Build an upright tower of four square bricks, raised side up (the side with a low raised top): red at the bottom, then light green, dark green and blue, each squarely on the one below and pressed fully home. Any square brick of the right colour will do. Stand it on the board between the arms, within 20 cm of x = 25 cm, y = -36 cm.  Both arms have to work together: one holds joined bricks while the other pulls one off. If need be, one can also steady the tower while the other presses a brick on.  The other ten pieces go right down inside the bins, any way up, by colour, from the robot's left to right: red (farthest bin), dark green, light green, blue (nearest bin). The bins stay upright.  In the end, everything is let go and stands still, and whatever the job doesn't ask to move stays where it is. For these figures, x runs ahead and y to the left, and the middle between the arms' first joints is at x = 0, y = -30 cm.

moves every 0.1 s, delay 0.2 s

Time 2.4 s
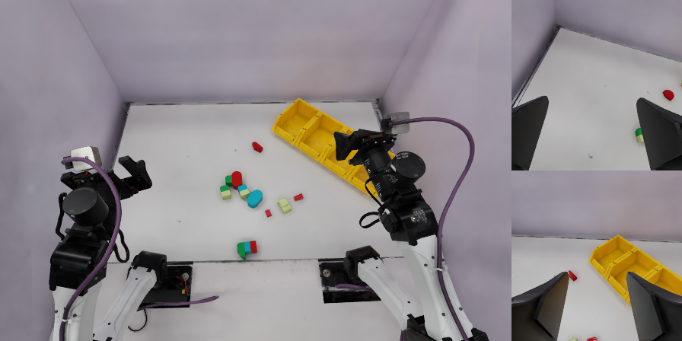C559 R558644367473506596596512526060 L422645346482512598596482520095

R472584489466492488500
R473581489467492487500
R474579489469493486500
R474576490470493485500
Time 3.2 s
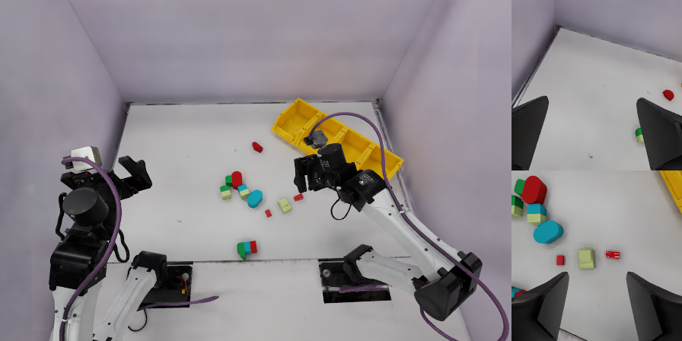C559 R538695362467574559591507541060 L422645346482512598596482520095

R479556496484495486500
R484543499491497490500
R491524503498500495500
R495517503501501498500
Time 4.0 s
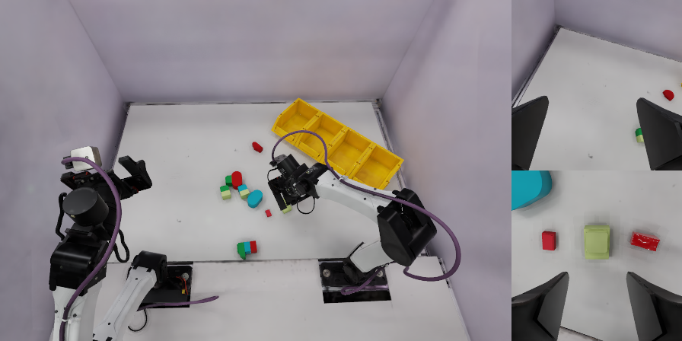C559 R531723358481592534588501548060 L422645346482512598596482520095

R500500502
hold
hold
hold
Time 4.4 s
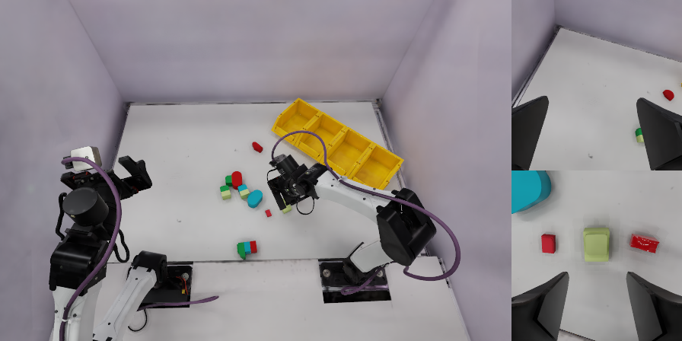C559 R530722358481591536588500547060 L422645346482512598596482520095

R495510506501500501500
R490520513502499502500
R490527513
R493528511
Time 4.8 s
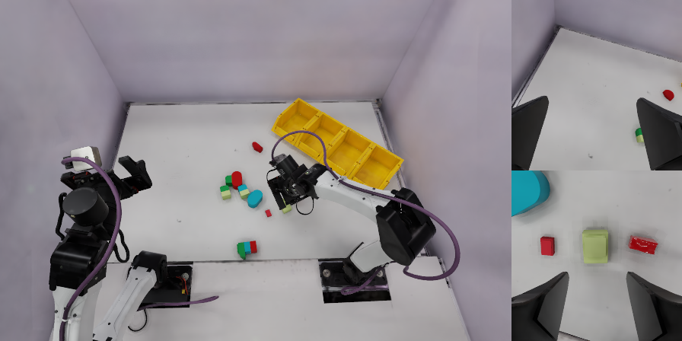C559 R530725360481591536588499547060 L422645346482512598596482520095

R497522506501499501500
R499517504501499501500
R499510503
R499505503
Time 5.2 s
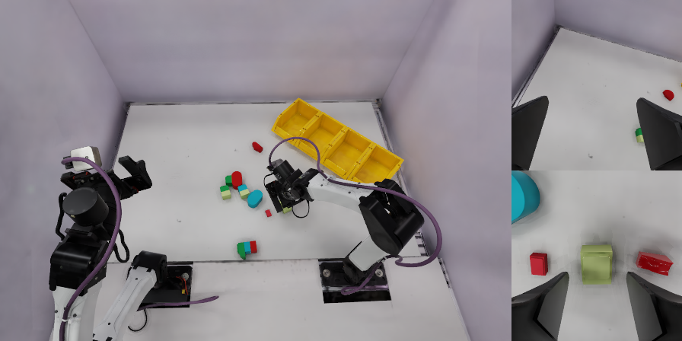C559 R529734360482592535588499547060 L422645346482512598596482520095

R499500503
R499499503
R500499502
hold
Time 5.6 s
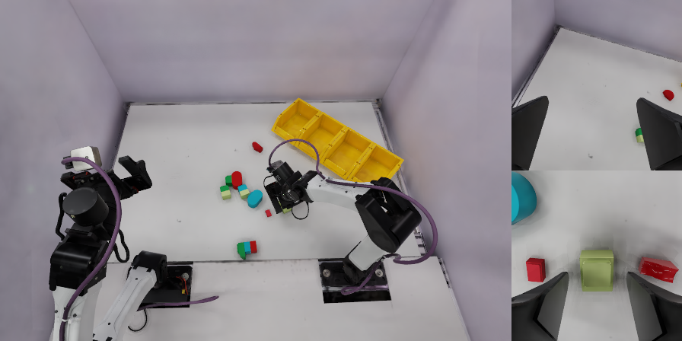C559 R528735361482591536588499547060 L422645346482512598596482520095

R501500501500499500460
R501500501500499500460
R500500501500499500460
R500500500499499500470
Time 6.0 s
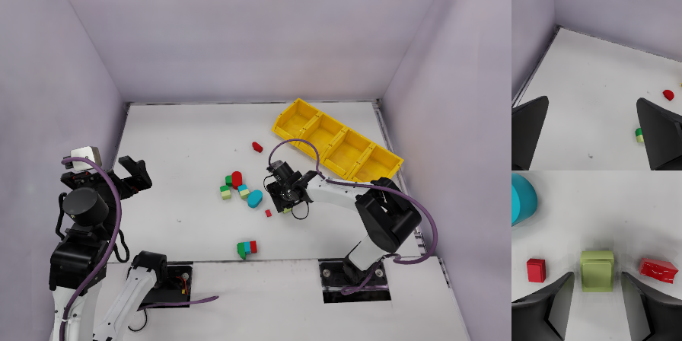C559 R528735361482591536588499547031 L422645346482512598596482520095

R500500500499500500470
R500500500499500500470
hold
hold
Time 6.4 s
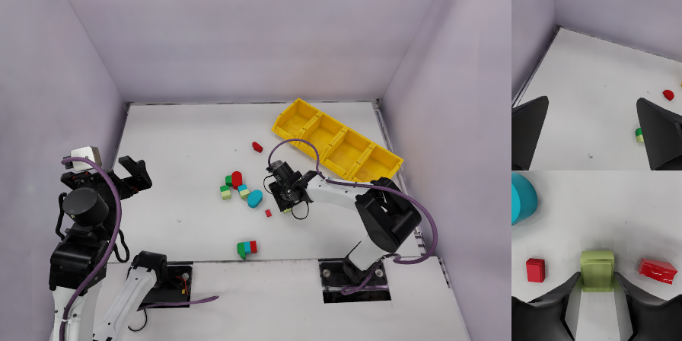C559 R529735361482592536588499548031 L422645346482512598596482520095

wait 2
R505484496498497497490
R510469492496495494490
R517455505499491494490
R521445519503489496490
R539452534505488495490
R552464541504488493490
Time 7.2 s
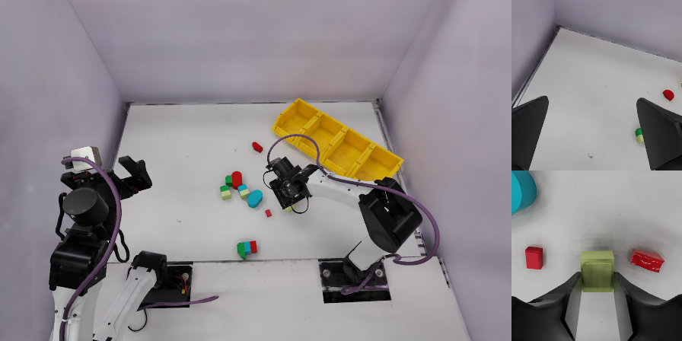C559 R533725365484593534585495552030 L422645346482512598596482520095

R562477543502487490490
R563483544501485489490
R560486545500483489490
R559488545500483489490
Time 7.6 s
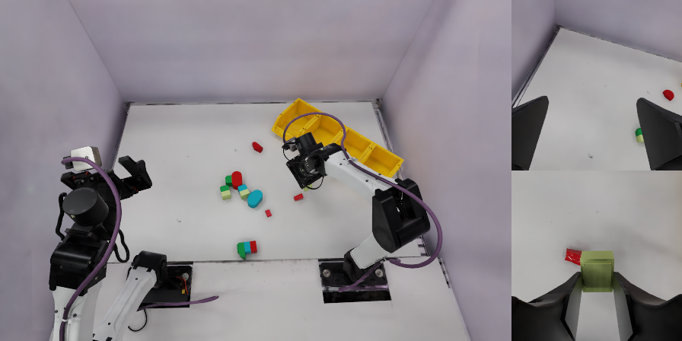C559 R551718379490593536582487555030 L422645346482512598596482520095

R559487546499483490490
R558486546499483490490
R557485548499484491490
R557485548500484491490
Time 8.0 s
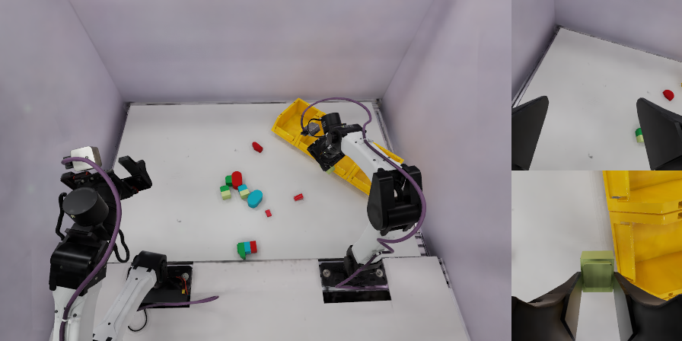C559 R574715397497594535574479564030 L422645346482512598596482520095

R554487551502486492490
R551490554505489493490
R537507542504491495490
R523522529503493497490
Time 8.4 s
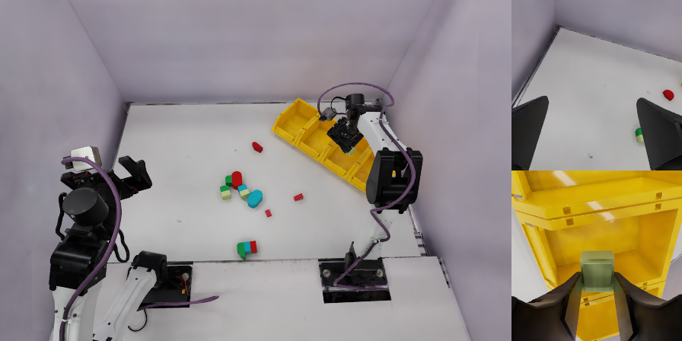C559 R593713415502593537566471569031 L422645346482512598596482520095

R508534512500494499490
R499538506500496500490
R494536499500497501490
R493532497499498501490
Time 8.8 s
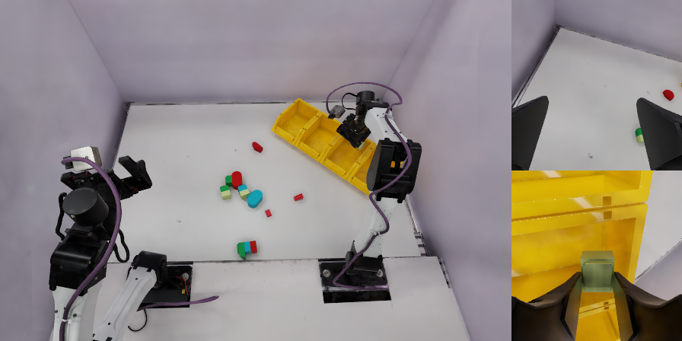C559 R599724418503594535563471572031 L422645346482512598596482520095

R494518500
R495507504502498501490
R495501503503499501514
R494500502502499501512
